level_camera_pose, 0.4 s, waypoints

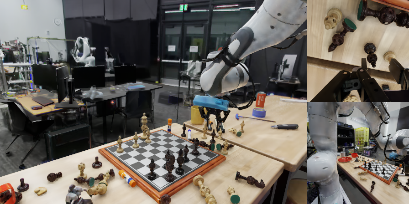R 288 312 839, 11 97 20, -83 -2 56, 38. Camera 412, 1 24 97, 100 -3 0
R572578460511597520417498556038

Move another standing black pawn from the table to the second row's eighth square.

R574578462514597521417500555039
